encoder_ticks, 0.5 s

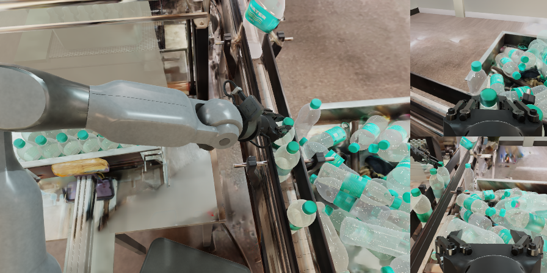R joints 24 -37 -37 91 55 -31 -80, 300 -566 407, 69 41 -60, 51 -86 -1, 89. L joints 112 78 -81 -97 -137 9 -18, 584 -152 341, 60 -56 -57, -68 -73 -1, 30. Camera 134 -59 984, 46 15 -87, 31 -95 0
2325,1629,1626,3083,2670,1691,1134,89,3325,2937,1124,947,491,2147,1845,30

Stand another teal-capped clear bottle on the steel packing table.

2325,1629,1626,3083,2670,1691,1134,89,3303,2920,1091,961,472,2203,1846,0
